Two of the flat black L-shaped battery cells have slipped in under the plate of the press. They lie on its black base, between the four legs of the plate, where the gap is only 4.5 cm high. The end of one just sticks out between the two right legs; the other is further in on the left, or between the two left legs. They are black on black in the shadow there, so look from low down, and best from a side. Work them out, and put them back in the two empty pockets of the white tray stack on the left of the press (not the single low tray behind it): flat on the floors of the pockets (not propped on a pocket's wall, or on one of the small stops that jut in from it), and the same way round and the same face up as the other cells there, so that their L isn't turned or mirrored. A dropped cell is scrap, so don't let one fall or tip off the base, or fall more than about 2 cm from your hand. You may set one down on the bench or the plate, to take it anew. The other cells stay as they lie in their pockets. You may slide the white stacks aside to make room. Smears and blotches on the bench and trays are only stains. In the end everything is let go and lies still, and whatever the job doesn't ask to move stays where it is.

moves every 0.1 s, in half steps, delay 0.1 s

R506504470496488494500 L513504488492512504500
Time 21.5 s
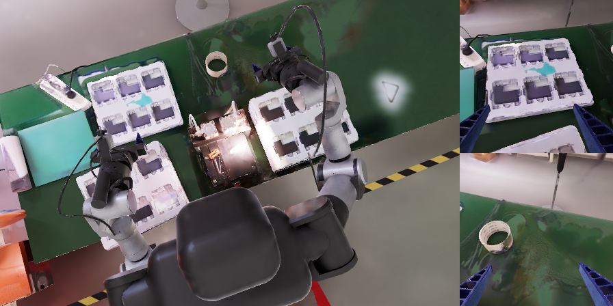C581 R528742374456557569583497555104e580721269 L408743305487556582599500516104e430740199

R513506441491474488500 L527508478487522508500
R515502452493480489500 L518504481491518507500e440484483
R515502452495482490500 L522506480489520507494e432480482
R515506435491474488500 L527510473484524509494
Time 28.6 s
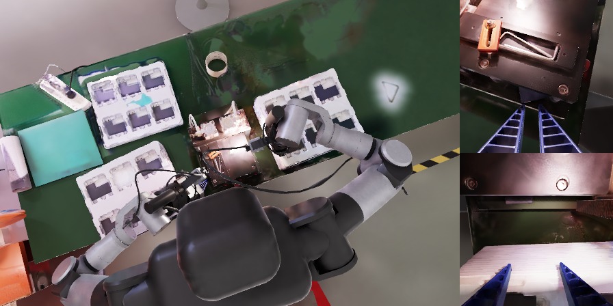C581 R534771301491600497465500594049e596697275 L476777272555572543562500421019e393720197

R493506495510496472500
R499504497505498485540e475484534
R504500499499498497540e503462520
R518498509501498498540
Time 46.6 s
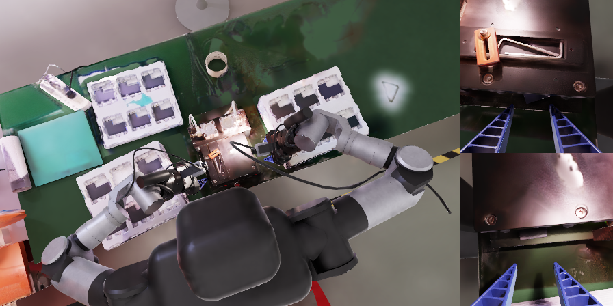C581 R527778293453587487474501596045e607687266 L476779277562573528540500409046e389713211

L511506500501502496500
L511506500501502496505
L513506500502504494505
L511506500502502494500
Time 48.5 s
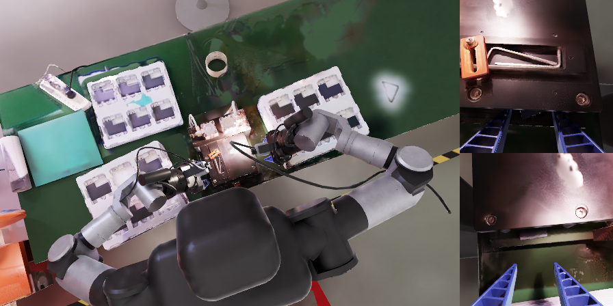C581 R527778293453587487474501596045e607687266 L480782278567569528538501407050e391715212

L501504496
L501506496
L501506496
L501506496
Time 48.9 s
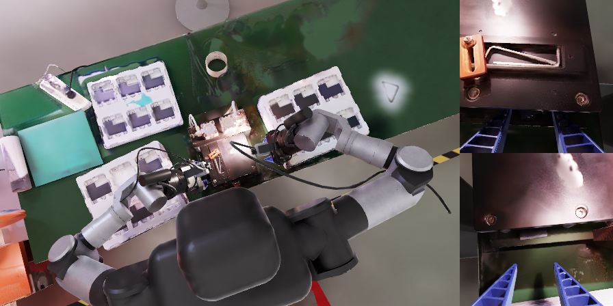C581 R527778293453587487474501596045e607687266 L480782277567569528538501407050e391715212

L501506496
L501506496
L500500500
hold
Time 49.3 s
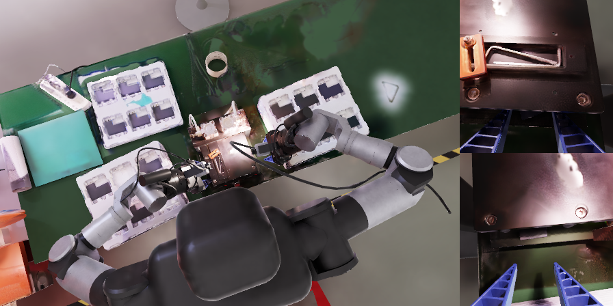C581 R527778293453587487474501596045e607687266 L480783278567569528538501407050e391716212

hold
hold
hold
L500500500502500501477
L499500502502500501477
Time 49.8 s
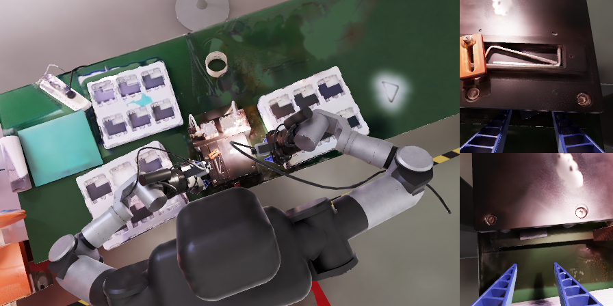C581 R527778293453587487474501596045e607687266 L480783278567569528538501407042e391716212

L500500500500500500486
L500500500500500500486
L496500501500500500486
L491500501
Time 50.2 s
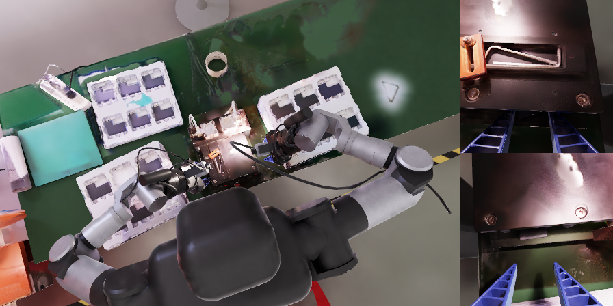C581 R527778293453587487474501596045e607687266 L480783278567569528537501407042e391715212

L484500503500504500490
L483500505502508501490
L487500506502506501490
L490500503500506500490
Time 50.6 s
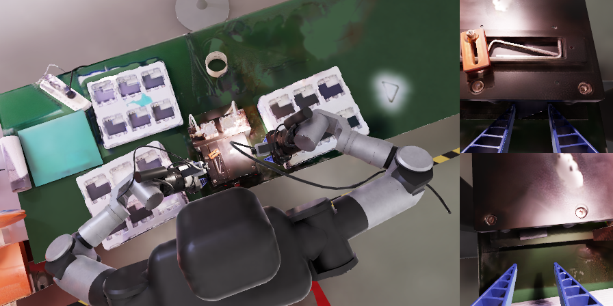C581 R527778293453587487474501596045e607687266 L478783278568569525534501406042e390713213

L486500503500508500490
L488500504499506502490
L492502504
hold
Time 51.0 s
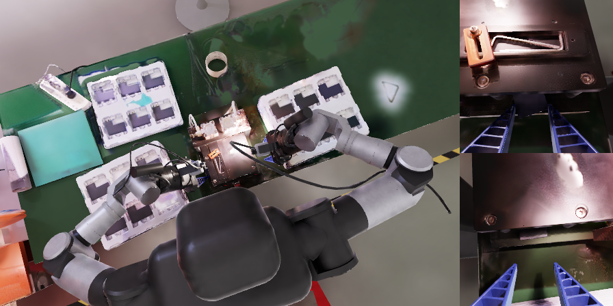C581 R527778293453587487474501596045e607687266 L476782278569569522530500405042e389712214

hold
hold
L500500500500508500490
L502500501500514500490
L501500504502514501490
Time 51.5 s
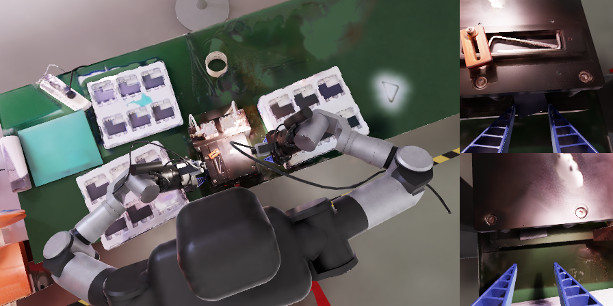C581 R527778293453587487474501596045e607687266 L476782278570569518525500403042e390712216

L499500504502516501490
L499500502500508500490
L499500504
L499498502500500500514
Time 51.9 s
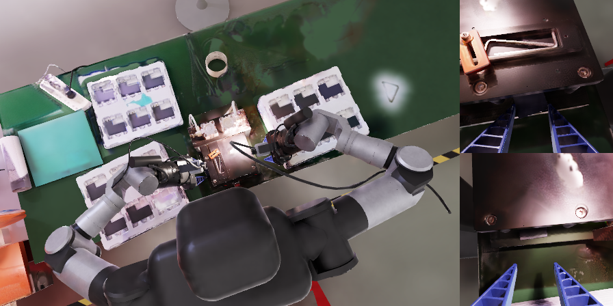C581 R527778293453587487474501596045e607687266 L476783278571569514518501402042e390712218

L499498502500500500507
hold
hold
hold
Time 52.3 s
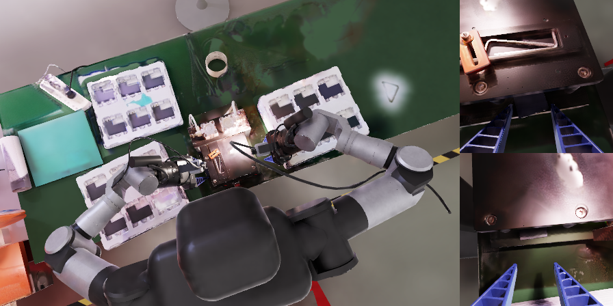C581 R527778293453587487474501596045e607687266 L476782278571569514518501402048e390712219

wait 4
L500496500498496506500
L500490500498492510500
L501490496496490516500
L501496492493486521500
